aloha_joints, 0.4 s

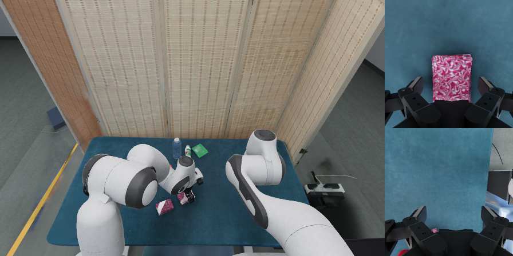R joints -1 -41 1 -154 -1 113 45, 328 -253 303, 0 -3 -100, -100 -1 0, 85. L joints -10 20 -17 -140 15 158 -23, 417 15 22, -1 0 -100, -89 -47 1, 85. Camera -113 8 1100, 71 -2 -71, -1 -100 2
[-0.172, 0.347, -0.294, -2.448, 0.263, 2.763, -0.397, 1.00, -0.015, -0.723, 0.020, -2.683, -0.014, 1.965, 0.777, 1.00]

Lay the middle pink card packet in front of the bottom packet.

[-0.172, 0.342, -0.294, -2.451, 0.264, 2.765, -0.398, 0.95, -0.015, -0.723, 0.020, -2.683, -0.014, 1.965, 0.777, 1.00]
